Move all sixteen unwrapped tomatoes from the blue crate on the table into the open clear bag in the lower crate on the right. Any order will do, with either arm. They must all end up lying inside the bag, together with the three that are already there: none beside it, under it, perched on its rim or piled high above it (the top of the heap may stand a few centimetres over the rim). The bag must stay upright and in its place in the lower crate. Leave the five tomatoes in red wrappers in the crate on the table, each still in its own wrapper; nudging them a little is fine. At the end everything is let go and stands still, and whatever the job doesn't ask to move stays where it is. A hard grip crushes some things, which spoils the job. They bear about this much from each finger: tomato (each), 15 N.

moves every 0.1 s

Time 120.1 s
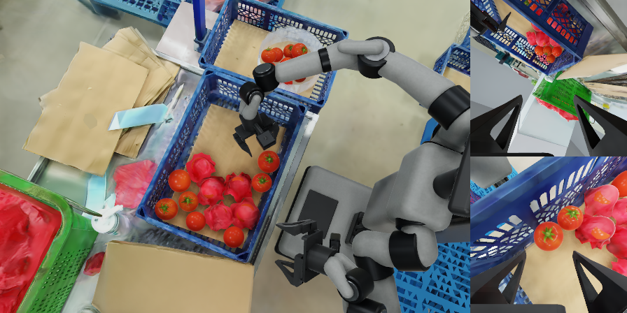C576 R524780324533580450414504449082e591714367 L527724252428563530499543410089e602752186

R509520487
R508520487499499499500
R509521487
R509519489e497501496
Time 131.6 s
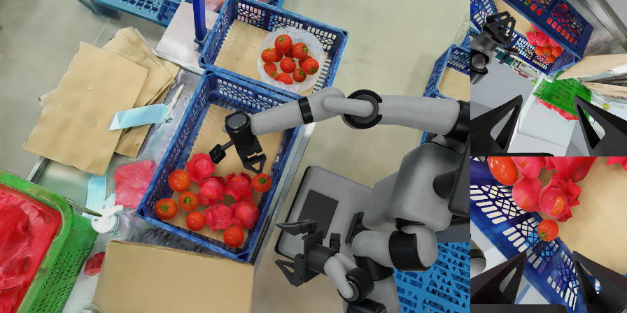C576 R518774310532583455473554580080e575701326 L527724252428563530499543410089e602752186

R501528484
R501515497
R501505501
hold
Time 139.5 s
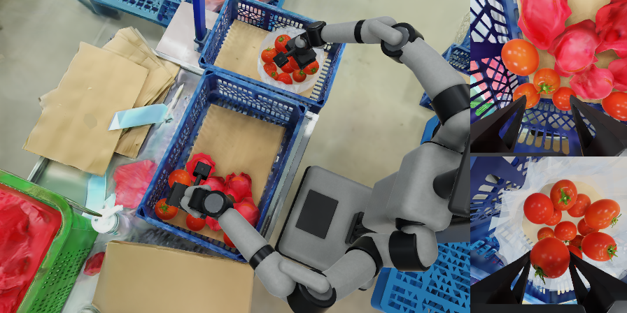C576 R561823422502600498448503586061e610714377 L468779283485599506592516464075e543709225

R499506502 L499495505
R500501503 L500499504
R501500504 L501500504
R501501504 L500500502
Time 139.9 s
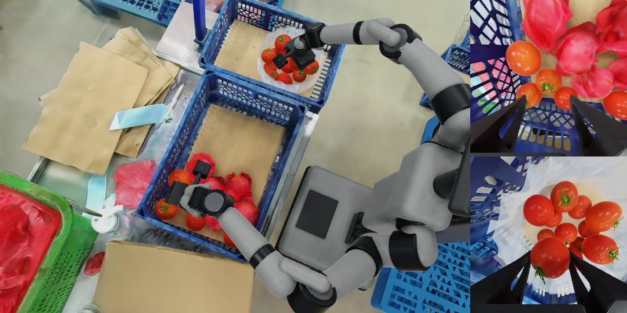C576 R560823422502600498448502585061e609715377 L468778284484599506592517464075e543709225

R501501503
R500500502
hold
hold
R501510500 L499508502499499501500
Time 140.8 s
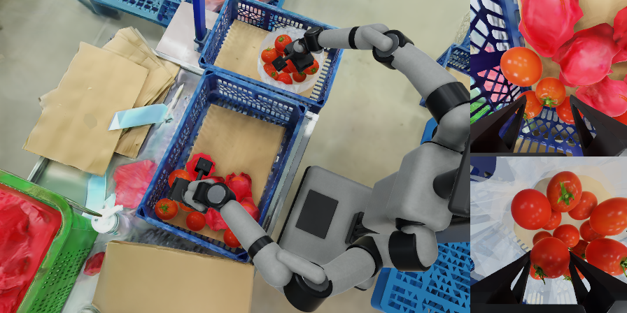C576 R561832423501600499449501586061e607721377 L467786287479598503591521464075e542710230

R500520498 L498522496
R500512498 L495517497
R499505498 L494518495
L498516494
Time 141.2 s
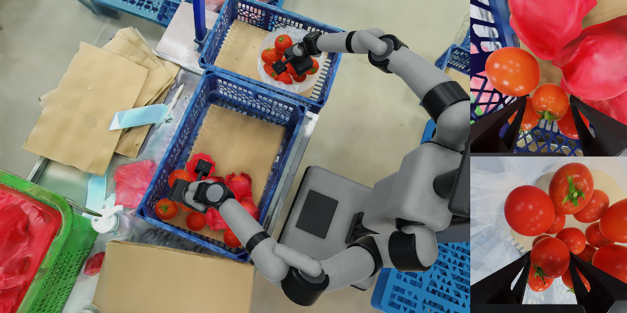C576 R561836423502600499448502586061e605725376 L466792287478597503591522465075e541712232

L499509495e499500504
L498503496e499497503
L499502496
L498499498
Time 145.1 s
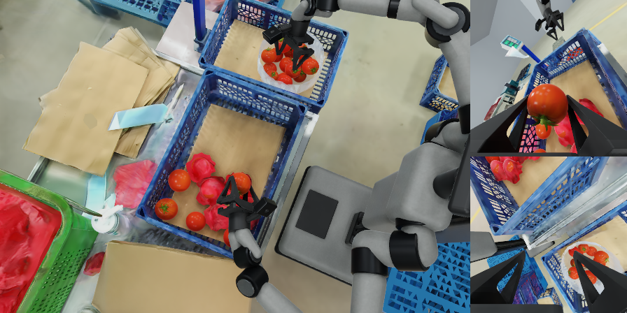C576 R540760387479582446448537577084e623687372 L506747294501525597570569482062e571734188

R471469445474496508500e494508506 L505487502503500502500
R472473445473495507500e490512507 L502494501
R474478444472494506500 L500495500
R474478444473493505500 L499496500
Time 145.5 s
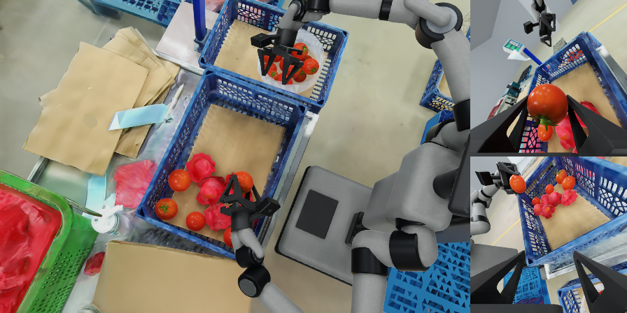C576 R529747365476553419438556555084e618691374 L508745295501523597569570482062e572735188

R471479440473491505500 L500495501
R469481437473490505500 L500496501
R471491437475491503500 L500496501
R471497436476490501500 L500496500
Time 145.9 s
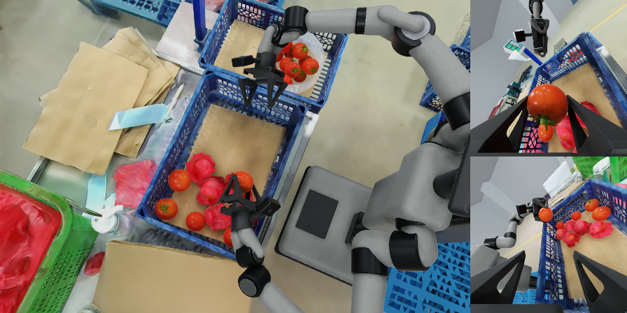C576 R517739341485519403429566524084e607699373 L508745295501523597569570483062e572735188

R473502434479491501500 L500497500
R475505432481492501500e465538490
R484512437486494500500e474536492
R491517440489495499500
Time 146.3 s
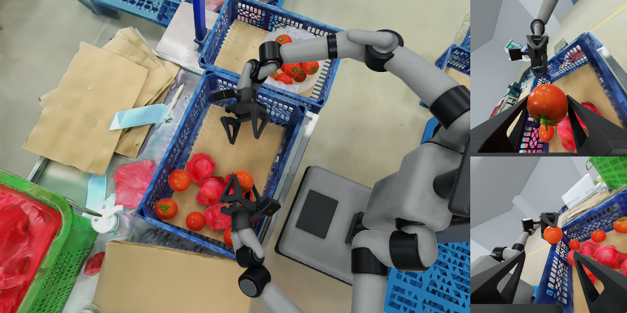C576 R508740316495495400426567500084e595711370 L508744295501522597569571483062e572735188

R497518457494497498500
R498513470
R499507485
R499503495
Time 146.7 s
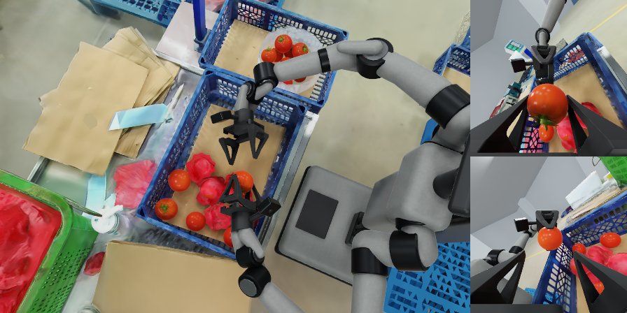C576 R508744306497491400427568496084e592716368 L508744295501522597569571483062e572735188

hold
hold
hold
hold
hold
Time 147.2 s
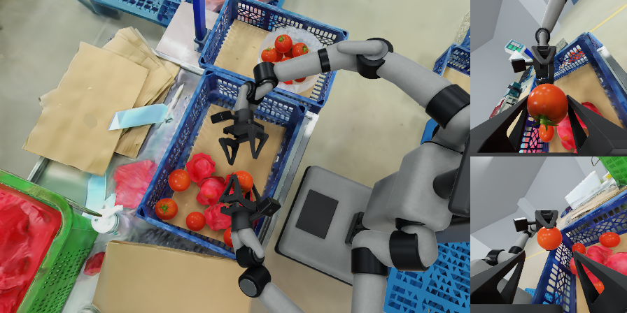C576 R507745306497492400427568497084e592716368 L508744295501522597569571483062e572735188

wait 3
R500499491500500500495
R499499483500500500495
R500498469500499500495
R499497460500499500495
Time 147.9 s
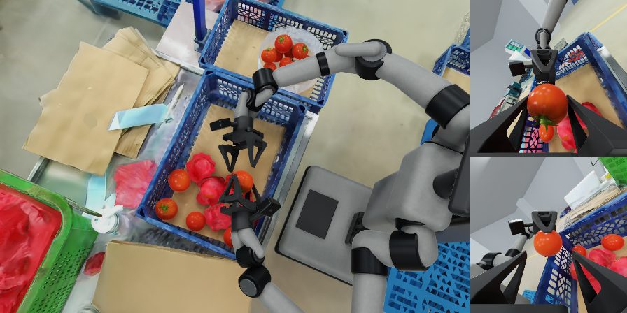C576 R507745299496493400427568498078e591717367 L508744295501522597569571483062e572735188

R500497464499499500495
R501497472499499500495
R501499487500500500495
R501501496500500500495
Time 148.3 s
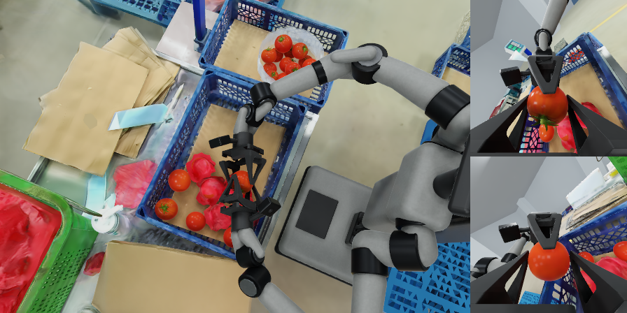C576 R507744289497492400427568497070e589717365 L508744295501522597569571483062e572735188

R500500500500500500495
R500500501500500500495
R500500501500500500495
R500500501500500500495
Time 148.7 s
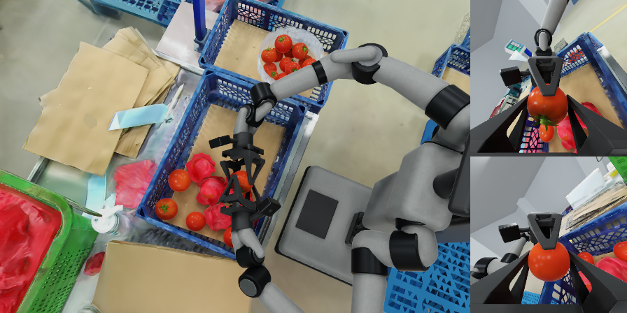C576 R507744289497492400427568497063e589717365 L508744295501522597569571483062e572735188

R500500501500500500495
R500500500500500500495
R500500500500500500495
R500500500500500500495 L500500500500500501514
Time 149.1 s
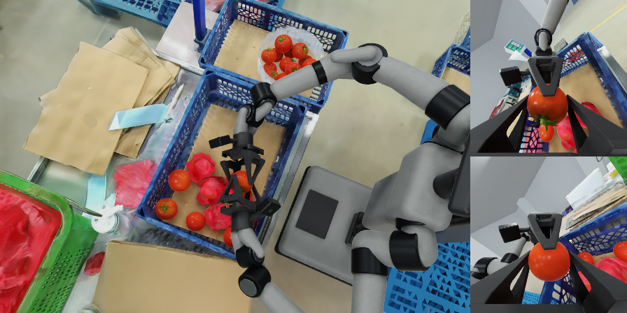C576 R507744289497492400427568497062e589717365 L507744295500522597569571484064e572735188

R500500501500500500508 L500500500500500501513
L500501500499500500509
L500502500
L501502500
L500502500
R501500511 L500500493498500500500
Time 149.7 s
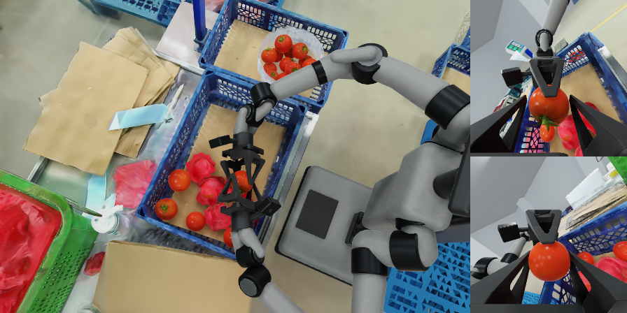C576 R507744289497492400427568497062e589717365 L508744295500522597569571484074e572735188

R501500521501500500500 L499499486496499500500
R506500541505501500500 L494498476491498499500
R508501556508503500500 L489500470487498499500
R513498568513505501500 L477505469479497499500
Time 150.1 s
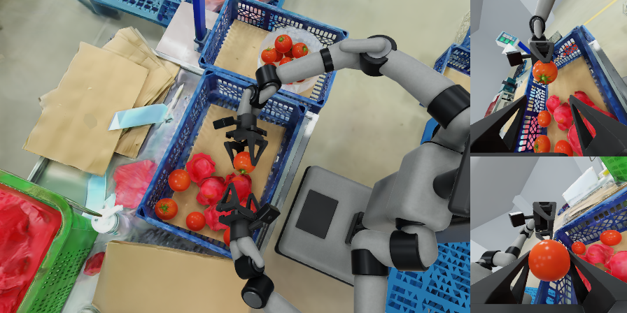C576 R509745306494500400427568504062e595713369 L505744286499537593570567474074e575737187

R517499571515505500500 L466511470472496499500
R521500572518506500500 L465515479467496499500
R521499570520507500500 L469517487465498500500
R522500570523507500500 L472520492464498500500
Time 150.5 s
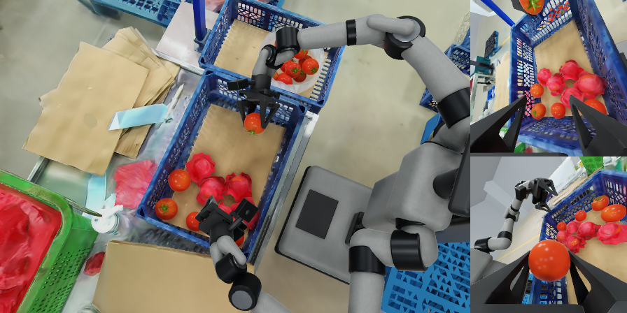C576 R517747335486526404429564528062e607702375 L492750278495573568573550453074e567726191

R522498570524507500500 L472522493465498499500
R523500570525507500500 L475528495465498498500
R523503570525508499500 L475529495464497499500
R522509569526508499500 L477531497464498500500
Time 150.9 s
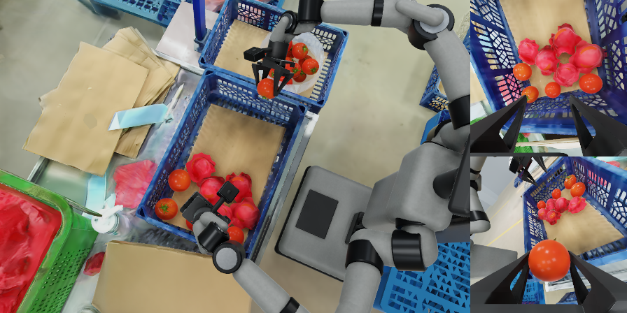C576 R526749362478557421434551555062e618693375 L481760276494596528575523438074e555709204

R521513569527508500500 L478532498464498500500
R520519568527508500500 L482537496467498499500e474475559
R519522568526508500500 L485543495470498499500
R518527566525507499500 L492542493479498498500
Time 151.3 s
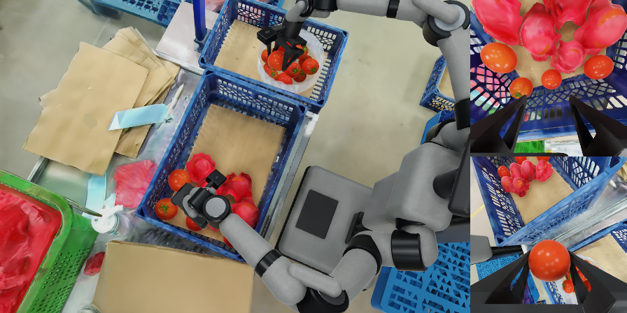C576 R535759389472582450441527576062e625690376 L474772276492599488577498436074e546699224

R517531564525506499500 L497534494487499498500
R514538559524506499500e504511507 L499519494494499499500
R512543555522506499500e500516509 L498508493497498500500
R510556546519505499500 L498503496
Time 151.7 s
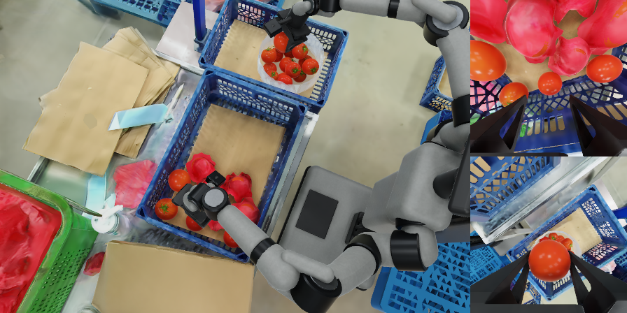C576 R540774413470594483449499586062e625694378 L474778275493598481577493437074e544701229

R505563537517504499500 L499503496e499506498
R500570525515503498500 L499503497e499507497
R495574513513502498500 L501504497
R490570502509500499500 L499502497
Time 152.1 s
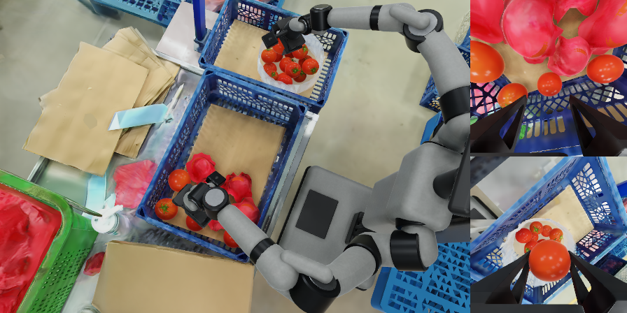C576 R541800424471596504453482586062e618706380 L474779275493598480577492437074e544702229

R490565499507500499500 L499500497
R491547499503500500500
R491532498 L501502499
R491513499
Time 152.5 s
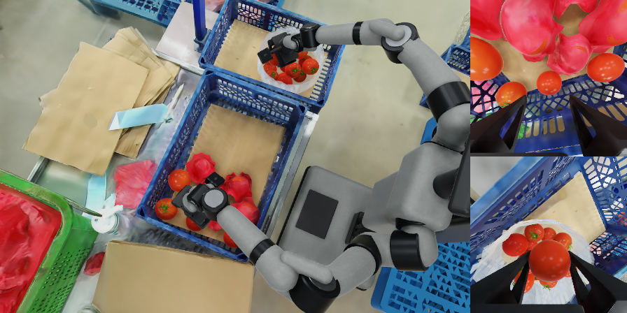C576 R539818424473596508453480586062e611718380 L473779274494598479578492438074e544702229

R495503500
R495498500
R495497500
R495497500
R495497500
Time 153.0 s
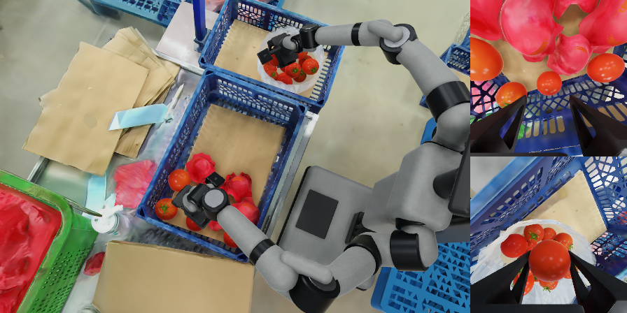C576 R539819424473596508453480586062e610719380 L473779274494598479578492438074e544702229

R496498500
R498498500
hold
hold
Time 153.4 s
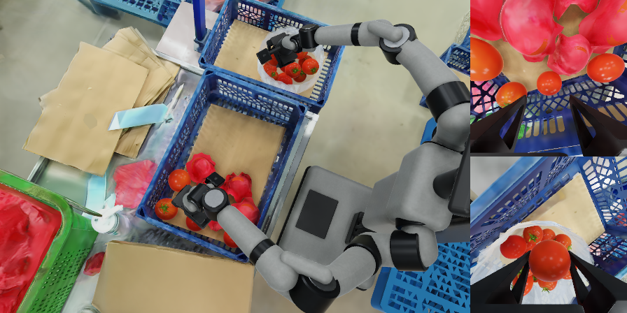C576 R538819424472596508453479586062e610719380 L473779274494598479578492438074e544702229

hold
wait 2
R499509501 L499508497
R497518501 L498517495
R496524500 L498524493
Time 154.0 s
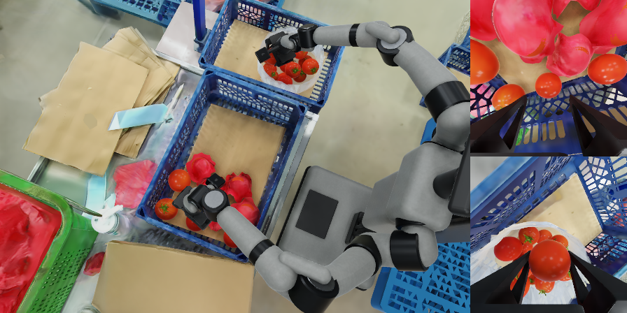C576 R536821426471595509454477586062e608721379 L474782273494598479577491437074e543704229

R499529495 L497525493500500501500
R498525496 L496522492
R498521498 L496520494
R499513498 L496519495
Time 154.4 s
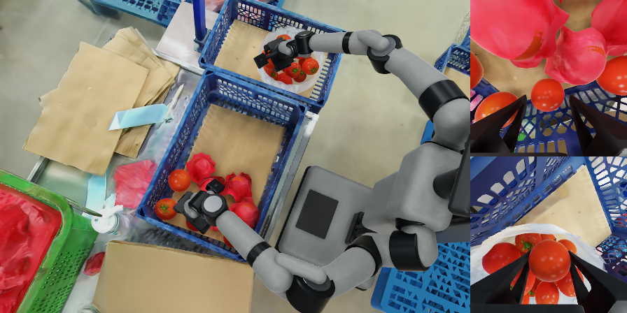C576 R536829426471595509453478586062e605727377 L473790271494598479578492438074e542707228

R500507496 L497519495
R500503497 L498513497
R501502498 L498506499
L497501500
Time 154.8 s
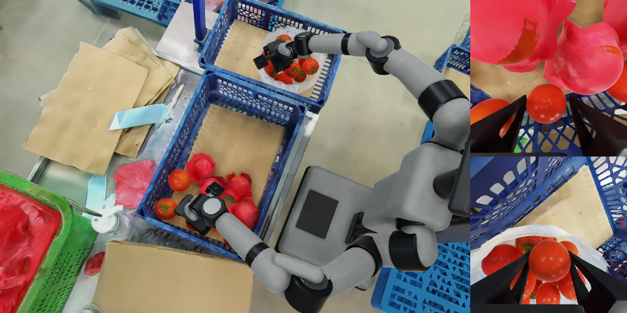C576 R536830425471595509453478586062e604728377 L473794269494598479578491438074e542709228

L497500500
L497500501
L497500501
L498500500
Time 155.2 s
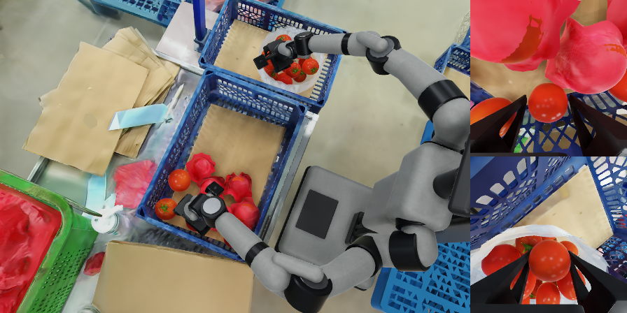C576 R536830425471595509453478586062e604728377 L472794270493598479578492438074e542709229

hold
hold
hold
hold
R500500500501500500521 L500501500500500500495
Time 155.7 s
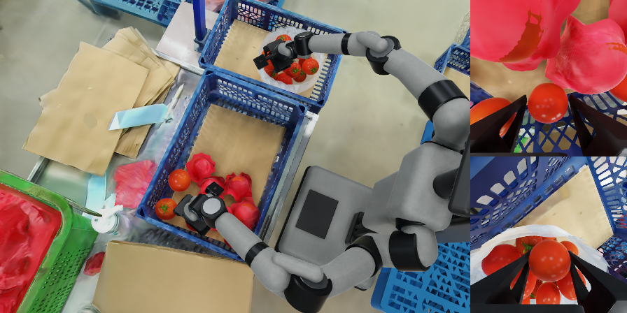C576 R536830425472595509453478586066e604728377 L472794269493597479578492438074e542709229

R500500500501500500521 L500501500500500500495
R501500501501500500514 L500500500500500500495
L500500500500500500495
L500500500500500500495
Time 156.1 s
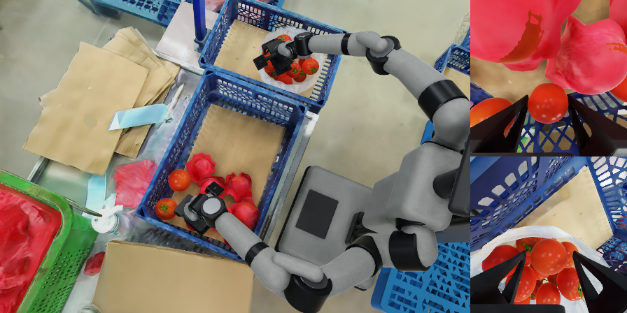C576 R535830425471595509453478585082e604728377 L472794269493597479578492438066e542709229

L500500500500500500495
L500500500500500500495
L500500500500500500495
L500500500500500500495
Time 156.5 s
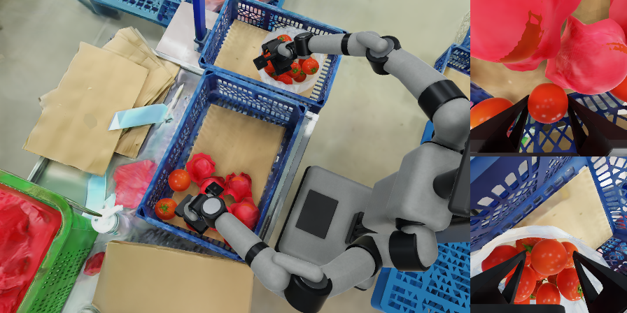C576 R535830425471595509453478585082e604728377 L472794269493597479578492438062e542709229

L500500500500500500495
L500500500500500500495
R502490500 L502489503501500500508
R503479499 L503478505
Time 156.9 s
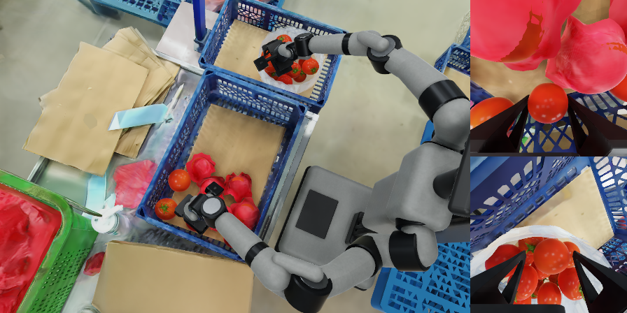C576 R536829423472596508452478585082e606726378 L472793270493597479578492438062e543709227

R504457501 L511462514513502500500
R506441504 L519451521525503500500
R507429504499501501500 L522451523534504500500
R508424502498501501500 L521456522538504501500
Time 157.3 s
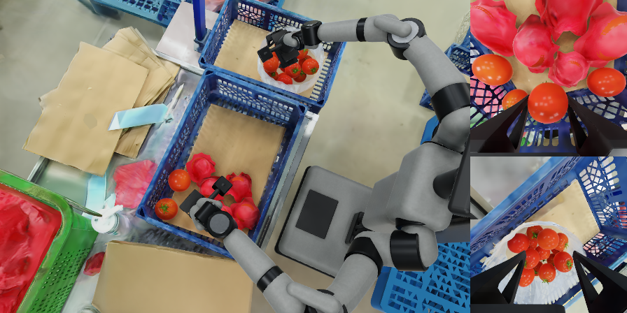C576 R539808422472596507452479585082e614711380 L479777277493599512575513435062e549708213

R506423496494500502500 L523462519539504501500
R504424491490499503500 L523464517539504501500
R501428483486498503500 L522464517540504501500
R498431476484497503500 L523467515539504500500
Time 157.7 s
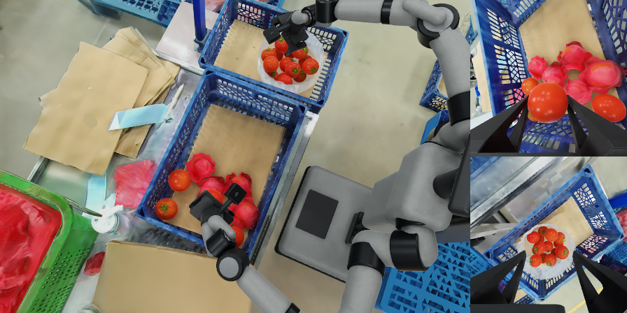C576 R540780416470595492450492586082e624696378 L487763284493579561571547447062e560720197

R488440461480495504500 L525468515538504500500e523529477
R480446451478494505500 L526464517539504501500
R475458443475493504500 L528461519535504502500
R474467439474492502500 L529459520530503502500
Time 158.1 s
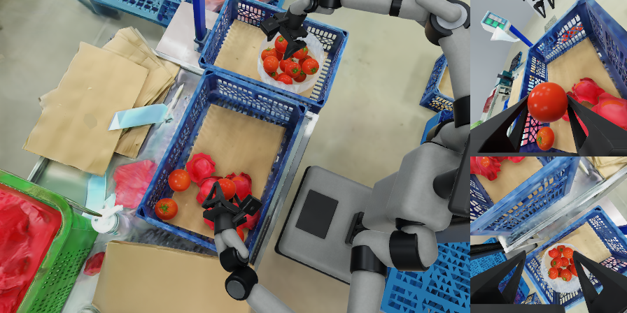C576 R533760397466585460444516581082e625692377 L497750291496540592568568473062e567730191

R471473434472490502500 L525469517518502501500
R472479434470489501500 L519478511509501501500
R474482434469489500500 L508486504504500501500
R475482433468489500500 L503493501
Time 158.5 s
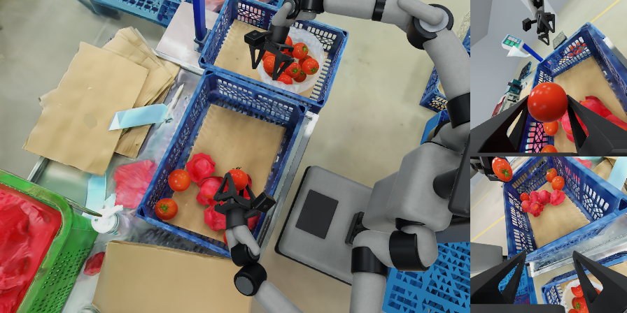C576 R522750371473561425433544560082e616696376 L503744295498529596567572480062e569732189

R476482431468488500500 L501496500
R477483432469488499500 L501496500
R477487430471489498500 L500496500
R477489429472489498500 L500496500e499496498
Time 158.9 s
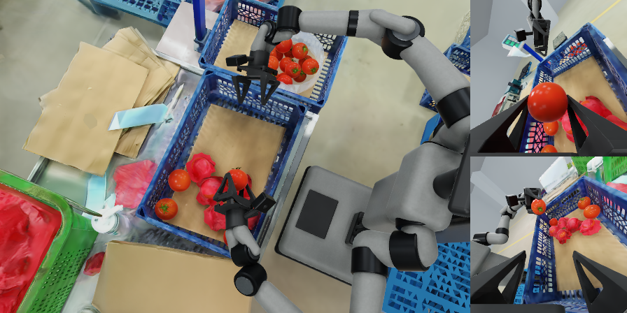C576 R513744345486525404427563527082e603705374 L503744295498528596567571481062e569732189

R478492429475490498500e467534489 L501497500
R479495429478492498500e468535486 L501494501
R484500433484494498500 L501493502
R488502436489495498500 L501502501
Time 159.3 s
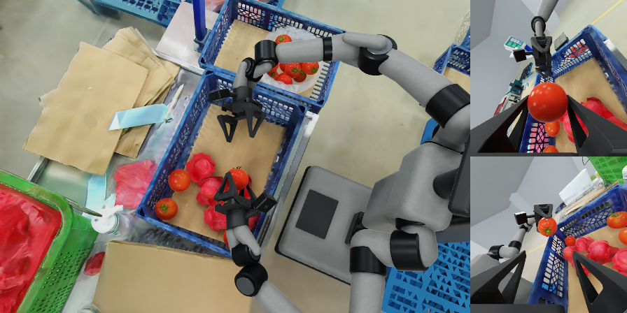C576 R505743318496500400427569503082e593715369 L503742295497527596567572482062e569732189

R493499453494497499500 L500503500
R496498467
R499498485
R499499497
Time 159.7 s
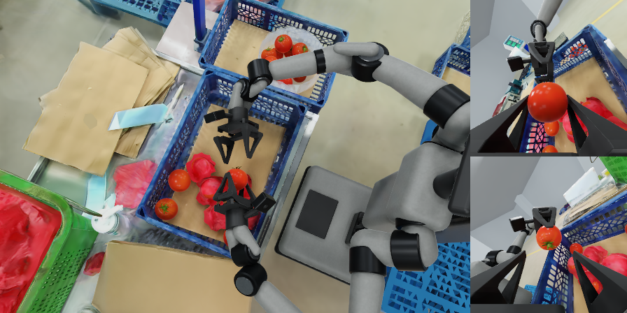C576 R504743306498496400427569499082e589718366 L503742296497527596567572481062e569731189

hold
hold
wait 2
R499498492499501500495
R499498484500501500495
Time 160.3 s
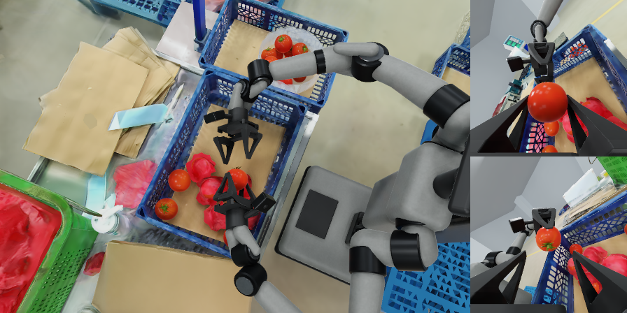C576 R503742305497496400428569500079e589718366 L503742295497527596567572481062e569731189

R499497472500500501495
R498498466500500501495
R500497466499499500495
R501498473499498500495
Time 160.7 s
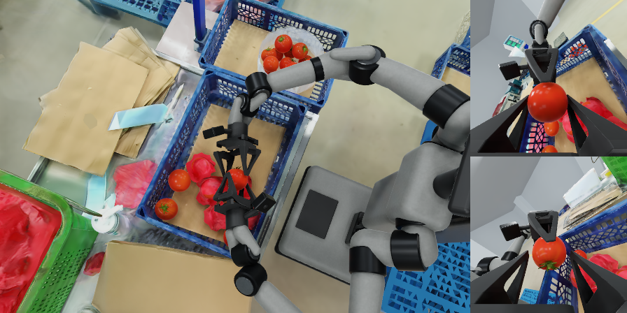C576 R503741294497496400427569499072e587719365 L503742295497527596567572481062e569731189

R500500487500499500495
R500501495500500500495
R500501499500500500495
R500501499500500500495
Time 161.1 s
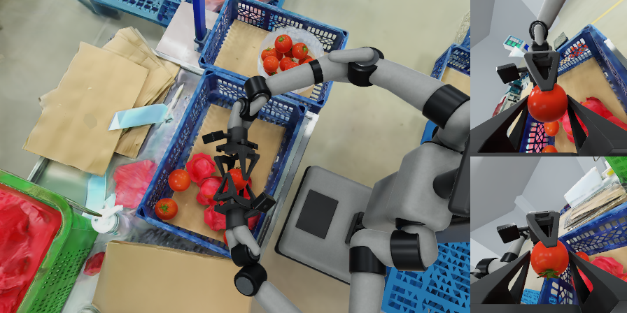C576 R503741292497496400427569499064e587720364 L503742295497527596567572481062e569731189

R500501499500500500495
R500501500500500500495
R500501500500500500495
R500500500500500500495
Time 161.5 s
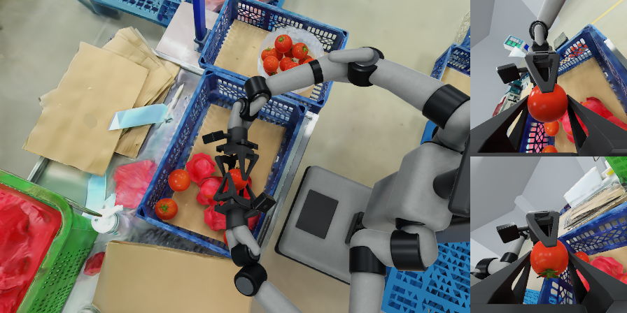C576 R503741292497496400427569499060e587720364 L503742295497527596567572481062e569731189

R500500500500500500495
R500500500500500500495 L500500500500500500522
R500500500500500500508 L500500500500500500522
L501501500500500500514
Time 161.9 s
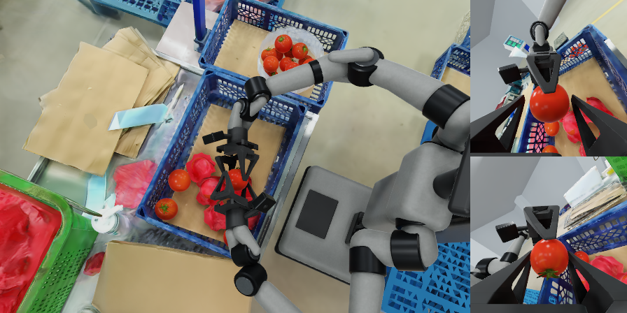C576 R503742292497496400428569499060e587720364 L503742295497527596567572482081e569732189

hold
hold
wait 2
R501498510 L500498491498500501500
R501497520501500501500 L500496483496500502500
